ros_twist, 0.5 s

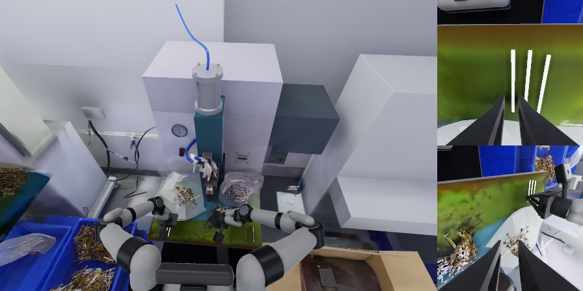R 335 5 158, 10 67 -74, 4 74 67, 20. L 375 235 14, 0 0 -100, 5 100 0, 16. Camera -122 -59 1201, 69 2 -72, 3 -100 0

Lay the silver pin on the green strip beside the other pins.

right_twist: {linear: {x: 0.000, y: 0.000, z: 0.000}, angular: {x: 0.00, y: 0.00, z: 0.00}}
right_gripper: {position: 0.021}
left_twist: {linear: {x: -0.001, y: -0.002, z: 0.059}, angular: {x: 0.00, y: 0.00, z: 0.00}}
left_gripper: {position: 0.016}
